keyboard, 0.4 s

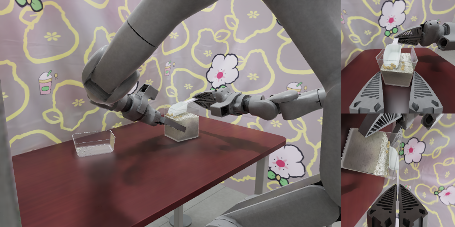R 104 298 1278, -68 8 72, -19 -98 -7, 6. L 8 385 1194, 65 50 57, 65 0 -76, 106. Camera 438, 0 27 96, 100 0 0

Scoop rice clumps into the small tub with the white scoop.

R> d8 s11 e6 x6 L> x41
